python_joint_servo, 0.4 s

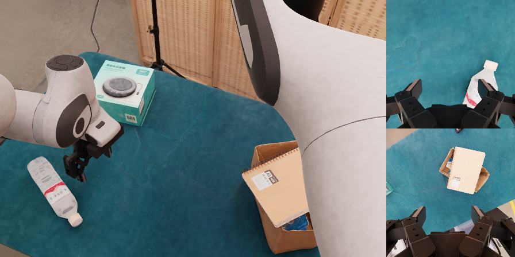R joints 15 4 6 -81 0 84 2, 524 -43 523, 0 1 -100, -43 -90 -1, 70. L joints 1 -6 11 -153 0 142 65, 386 328 130, -9 -4 -100, -98 15 8, 85. Camera -1 -119 1001, 55 25 -80, 42 -91 0
right.servo_j([0.266, 0.061, 0.113, -1.407, 0.002, 1.470, 0.035])
right.gripper.move(0.070)
left.servo_j([0.020, -0.104, 0.190, -2.665, 0.006, 2.473, 1.141])
left.gripper.move(0.085)

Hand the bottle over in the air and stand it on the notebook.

right.servo_j([0.268, 0.067, 0.115, -1.401, -0.004, 1.468, 0.041])
left.servo_j([0.089, -0.125, 0.278, -2.749, 0.068, 2.582, 1.384])
